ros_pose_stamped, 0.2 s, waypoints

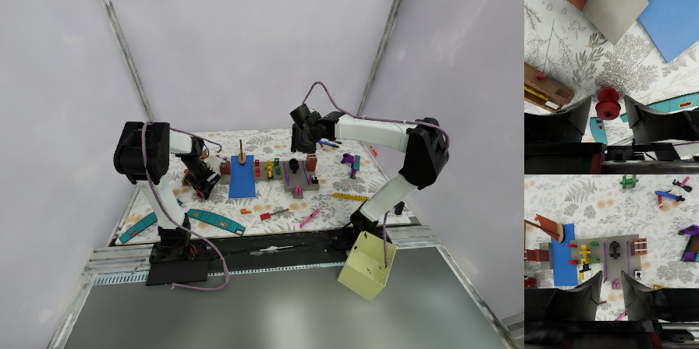R 305 -130 184, 76 1 -65, -6 -99 -9, 37. L 262 269 22, 17 -19 -97, -75 -66 0, 70. Camera -381 67 707, 73 -6 -69, -8 -100 0
right_pose: {position: {x: 0.3051, y: -0.1303, z: 0.1844}, orientation: {x: -0.908, y: 0.046, z: -0.415, w: 0.027}}
right_gripper: {position: 0.0370}
left_pose: {position: {x: 0.2617, y: 0.2690, z: 0.0218}, orientation: {x: 0.903, y: -0.411, z: 0.115, w: 0.051}}
left_gripper: {position: 0.0696}

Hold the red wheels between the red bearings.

right_pose: {position: {x: 0.3055, y: -0.1299, z: 0.1848}, orientation: {x: -0.908, y: 0.047, z: -0.416, w: 0.028}}
right_gripper: {position: 0.0374}
left_pose: {position: {x: 0.2616, y: 0.2691, z: 0.0222}, orientation: {x: 0.905, y: -0.407, z: 0.113, w: 0.052}}
left_gripper: {position: 0.0173}
